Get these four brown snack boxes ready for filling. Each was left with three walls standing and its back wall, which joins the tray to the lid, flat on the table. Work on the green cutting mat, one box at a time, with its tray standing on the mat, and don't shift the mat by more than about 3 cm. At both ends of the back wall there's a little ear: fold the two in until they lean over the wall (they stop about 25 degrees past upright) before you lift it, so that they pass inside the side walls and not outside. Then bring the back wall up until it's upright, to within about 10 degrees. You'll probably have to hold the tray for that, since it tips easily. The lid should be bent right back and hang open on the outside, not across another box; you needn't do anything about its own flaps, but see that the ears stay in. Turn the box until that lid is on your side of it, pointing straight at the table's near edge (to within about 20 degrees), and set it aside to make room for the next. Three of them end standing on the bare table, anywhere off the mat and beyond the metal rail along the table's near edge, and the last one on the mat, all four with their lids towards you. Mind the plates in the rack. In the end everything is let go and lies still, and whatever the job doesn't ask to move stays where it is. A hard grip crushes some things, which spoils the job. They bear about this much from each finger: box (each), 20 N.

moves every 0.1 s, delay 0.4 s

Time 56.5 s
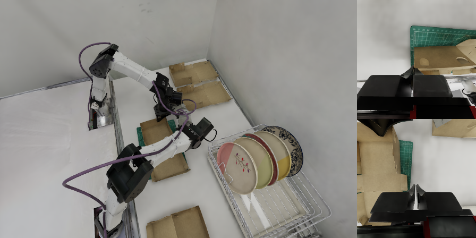C557 R505693345479573565594497534004 L471698371500600496535496406002

R477502482499500501500
R472495478
R471485479
R471482484503500498500 L502499500
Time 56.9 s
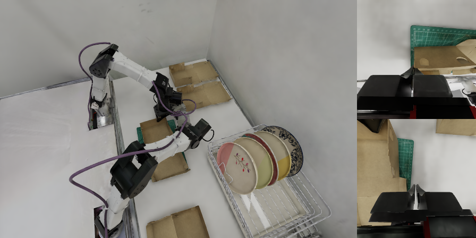C557 R503700346478573564594497534004 L471698371500600496535496406002

R469491486 L503500501
R483483491 L503500501
R498469494501501499500 L503500501
R491465492 L503500500
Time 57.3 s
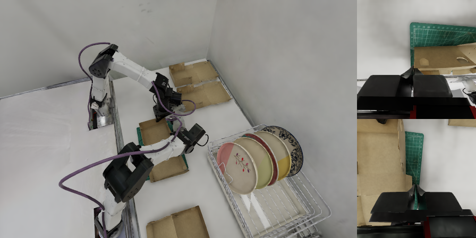C557 R497701341478574564594499534003 L470698370498600496534497406002

R477464488 L503500500
R467471485501500499500 L503500500
R455486480 L503500500
R452498480 L502500500
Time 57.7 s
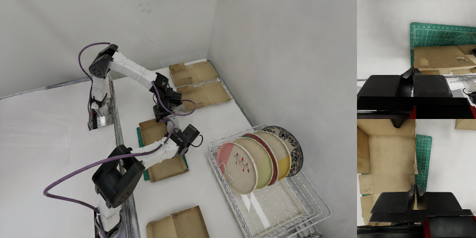C557 R492697339477574564594499535003 L470698370499600496534497406002

R449506477497501503500
R465502484
R469497487
R468497487502502499500
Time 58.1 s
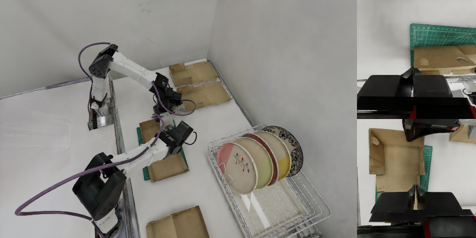C557 R484689337479573565594496535003 L471698370499600496534497406002

R458502482
R466500486
R468499488
R468501487502503499500
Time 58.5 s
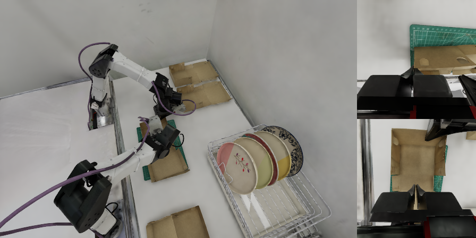C557 R471690332477574564594499535003 L471698370500600496534497406002

R459504482
R468502485
R480514493501503500500
R489530498499504500500
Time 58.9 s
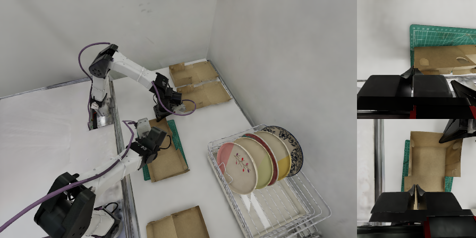C557 R459690329477573564593499536003 L471698370500600496534497406002

R492533496498503501500
R495534499
R502529503
R516515503
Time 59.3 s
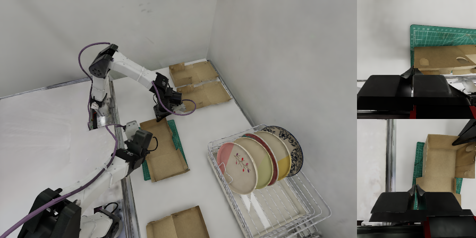C557 R451691327477572565593498536003 L471698371500600496534497406002

R527505499501502499500
R534497498
R536493502502500498500
R534498505501498496500 L496500499
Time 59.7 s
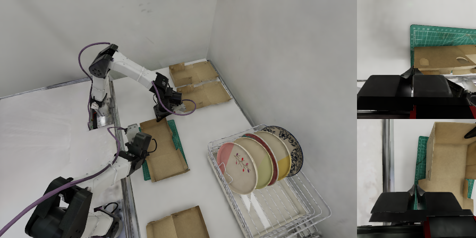C557 R449700328476574563594500535003 L471698371500600496534497406002

R530504504500498496500 L495501498500502502500
R512495498500497498500 L497501498
R501484494501497497500 L497501498
R502474489501498496500 L498501498
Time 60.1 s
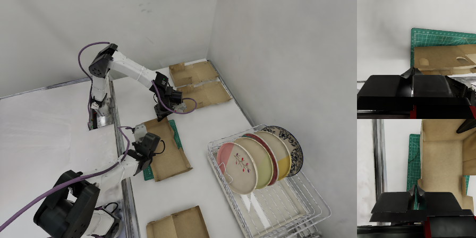C557 R460698329479573565595499531003 L472698371501600496537496407002

R504465485502499496500 L498501498
R506471472499499496540 L499501498
R507484459495500497540 L500501498
R503498453491499498540
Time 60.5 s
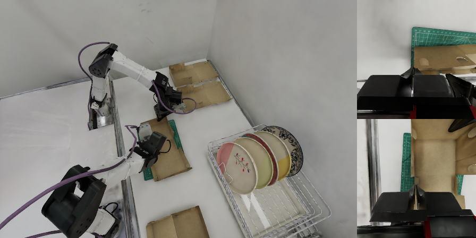C557 R461697329477573564594501534003 L471697371500600497536497407002

R502511454489499499515
R500520457489498499511
R500525460490498499500
R499524465491498499500
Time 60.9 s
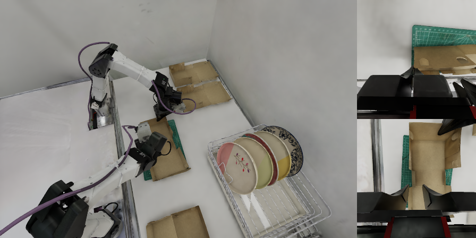C557 R465689322481574565595496532044 L471697371500600497536497407002

R497522474494498500500
R496520482495497500500
R495521486496498501500
R496521488496498501500
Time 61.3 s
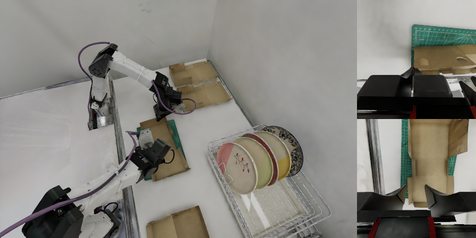C557 R467692314482579559595497532055 L471697371500600496536497407002

R497522489497499501500
R497521490497499500500
R498520491
R498518491
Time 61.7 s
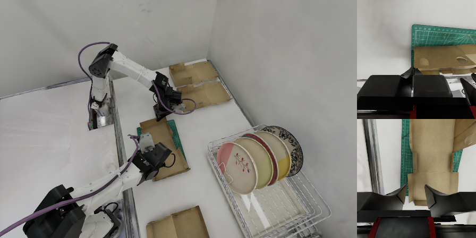C557 R467695312481580557594498534055 L471697371500600496535497407002

R497515491
R497513491
R496511491
R496511490
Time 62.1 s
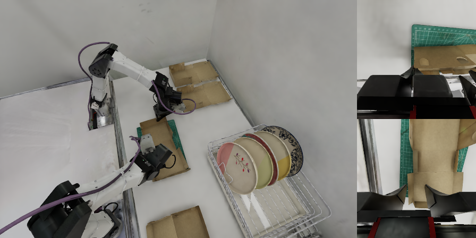C557 R467698312481580557594498534055 L471697371500600496535497407002

R495511490497499501500
R495511489497499501500
R496510490497499501500
R498506493
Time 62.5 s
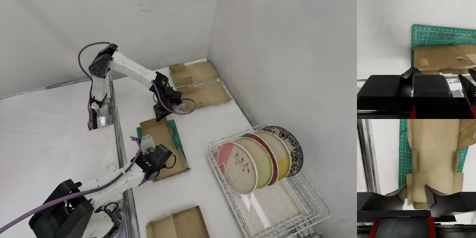C557 R467699312482580557594497534055 L471698371500600496535497407002

R499503497
hold
hold
hold
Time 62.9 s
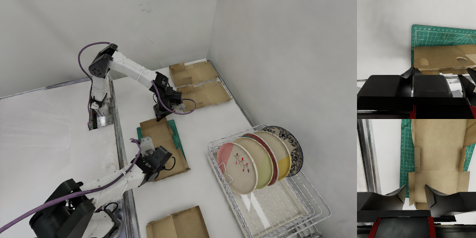C557 R466701310481581555594499535055 L471698371500600496535496407002

hold
R500500500500497501460
R500500500500494501460
R500499500500491501460
R500496502501489500488
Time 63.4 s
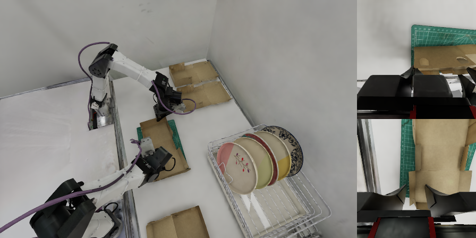C557 R466701309481582555594499535055 L471698371500600496535496407002

R500492505502489500493
R498492505502490502500
R498492505502492502500
R497492506503494502500
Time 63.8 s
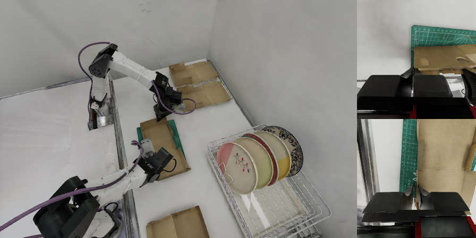C557 R467703308479583552592498540003 L471698371500600496536496407002

R497482509504494501500
R497472512505495500500
R496463514507495501500
R496457516509496502500
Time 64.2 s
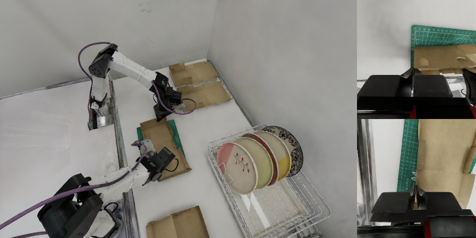C557 R468703308477583551590498544003 L471698371500600496536496407002

R493455520512495503500
R490455525515495505500
R486461530518496507500
R483466532520496509500
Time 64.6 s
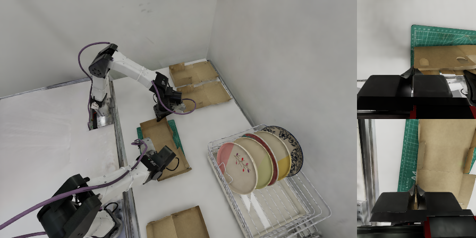C557 R468700308476583550590499544003 L471698371500600496536496407002

R485471529518496508500
R486477530518496508500
R487483529517496507500
R487487527516496507500
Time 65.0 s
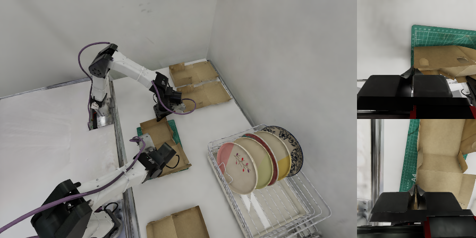C557 R466693312472578556590500544003 L471698371500600497536497407002

R489491523513496506500
R490493521512496505500
R490494519511496504500
R491495519511496504500
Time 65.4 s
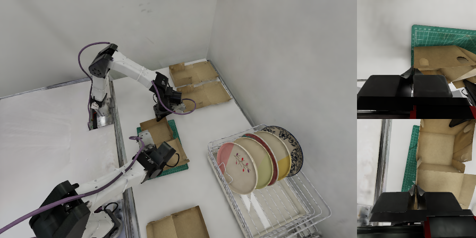C557 R464690317468569564590500544003 L471698371500600497536497407002

R492496515509496503500
R493497514509497503500
R495497512509498502500
R496497511508498502500
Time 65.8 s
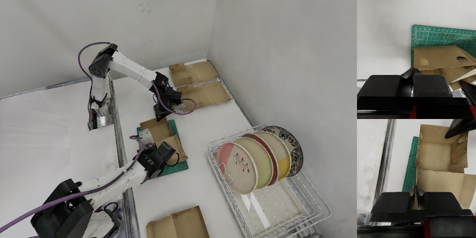C557 R463690321465563569590501545003 L471698371500600497536497407002

R496496509506498501500
R497496507504497501500
R497496506504498500500
R497496506504498500500
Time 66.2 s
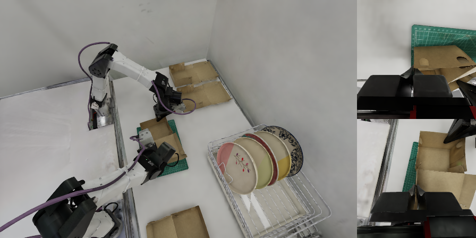C557 R462690323464558573589500545003 L471698371500600497536497407002

R497496506503498500500
R498496505503498500500
R498496505503498500500
R498496504503498500500
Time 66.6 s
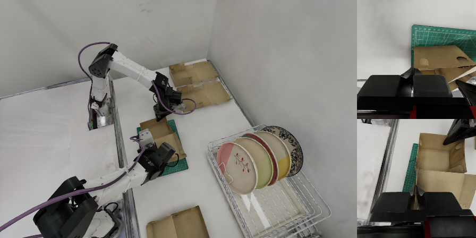C557 R462691323463557573589501545003 L471698371500600497536497407002

R499496503502498500500
R498496503
R498496502
R498496502
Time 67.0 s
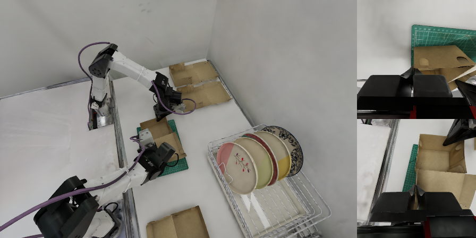C557 R462691324463557573589500545003 L471698371500600496536497407002

R499496502
R499497501
R499497501
R499497501
R500497501
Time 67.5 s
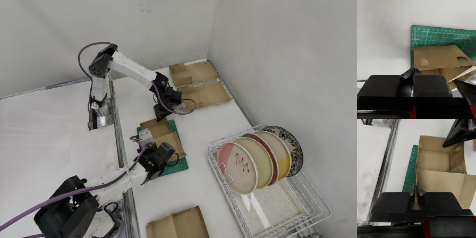C557 R461690324462556574589500545003 L471698371500600496536496407002

R500497501
R500498501
R500498501
R501498501
R501498501
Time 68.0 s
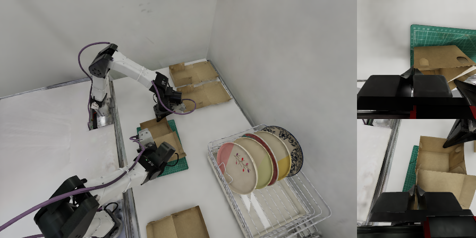C557 R461690324462556574589500546004 L471697371500600495536496407002

R501498501
R501499501
hold
hold
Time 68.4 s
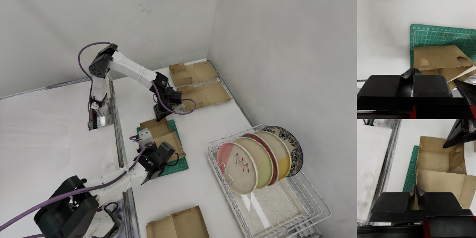C557 R461690324461556573589500546004 L471697370500600495536495407002

hold
R501499501501500499525
R501499501501500499525
R502500500500501499520
R503504497497503500500
R503506496496504500500
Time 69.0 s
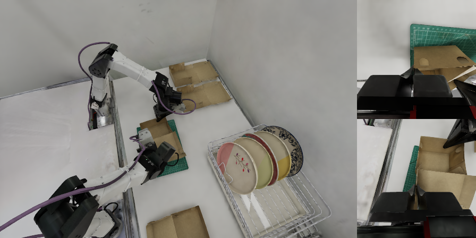C557 R461690324460555574588500547008 L471697371500600496535496407002

R503506496496504500500
R503505496496503500500
R507493488494507499508
R510481480493511498508
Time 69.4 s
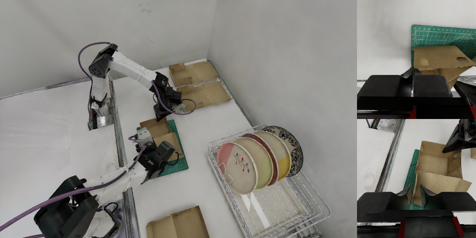C557 R460688326459553574587498549028 L471698371500600496534497406002

R509477480493511498506
R514472474493512498500
R518476469492513499500
R519482463490514501500
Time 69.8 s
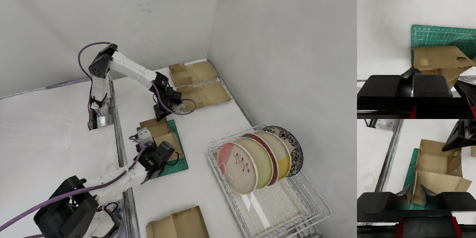C557 R461688324462556574588499547035 L471698371500600496534497406002

R520488459490514501500
R521492457491512501500
R523496455492511501500
R515499466494507501500
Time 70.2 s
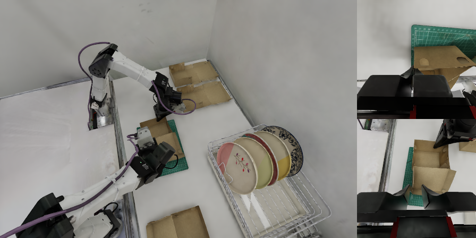C557 R467679318474559576594496535035 L471698371500600496535497407002

R514498467494506500500 L500489503500502500500
R515496466495506499500 L499478506500504500500
R521493460495508499500 L498468509500506500500
R517494467496506499500 L499469508500506499500
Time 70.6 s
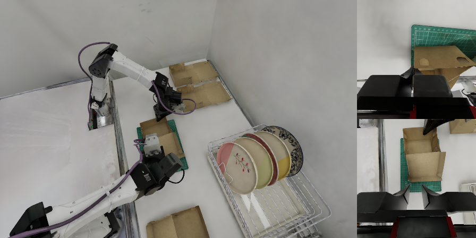C557 R475676306484563576598499521035 L471698371500600496536497407002

R514495468496505499500 L497472517500511499500
R514497467495505500500 L494475526500514499500
R519497461495507501500 L495474533500518498500
R515498468495506502500 L497475528500515496500
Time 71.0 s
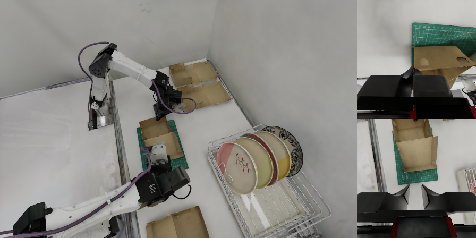C557 R481675298491566575599499513035 L471695371499600497534497406002

R513500469495505503500 L498476527500517495500
R512501467495505504500 L498478528500519495500
R518499461495507503500 L497481533500521496500
R513501468495506503500 L497484528500517496500
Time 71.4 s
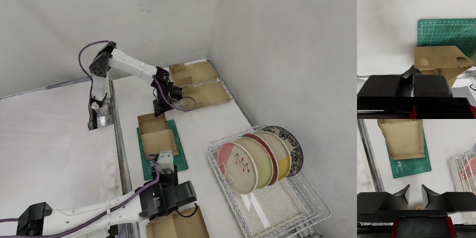C557 R488672289499567574600496504035 L469692377495600497525499403002

R512501470495505503500 L496485528500518496500
R511500469495505504500 L494485528500519496500
R518498462496508504500 L492485533500521497500
R513500468496506504500 L492487528500517498500
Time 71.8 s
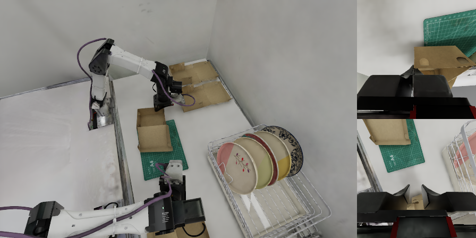C557 R497671278508570571600495494035 L468690385496600497510498400002

R502502482497503505500 L490488533500521498500
R493504494498499505500 L488489538500525498500
R491503498499498505500 L486489546501530498500
R493503499499498504500 L486489551501532498500
